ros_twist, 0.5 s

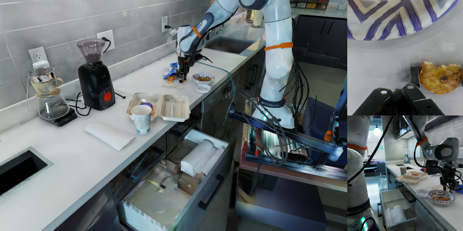R 534 -171 11, 1 0 -100, 24 97 0, 44. Camera 173 1139 630, 26 -79 -56, -95 -31 0

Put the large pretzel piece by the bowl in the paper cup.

twist: {linear: {x: -0.001, y: -0.001, z: 0.062}, angular: {x: 0.00, y: 0.00, z: 0.00}}
gripper: {position: 0.043}
